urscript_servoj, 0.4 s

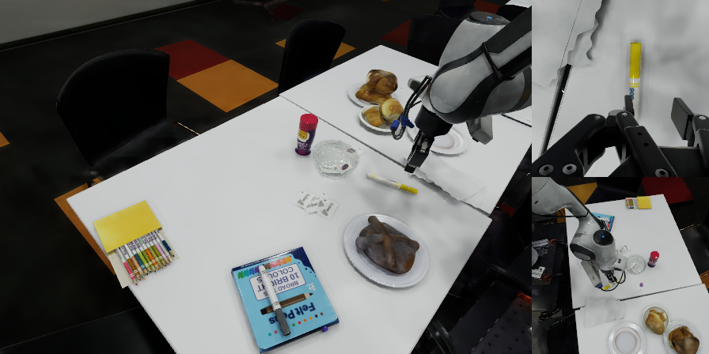R joints -9 18 -7 -138 2 157 -46, 477 -146 102, 0 -2 -100, -46 89 -2, 42. Camera 237 518 618, 54 -45 -71, -58 -81 7
servoj([-0.1646, 0.3066, -0.1198, -2.4064, 0.0298, 2.7357, -0.8063])
rq_move(136)

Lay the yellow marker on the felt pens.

servoj([-0.2106, 0.3610, -0.0874, -2.3518, 0.0663, 2.7285, -0.8973])
rq_move(137)
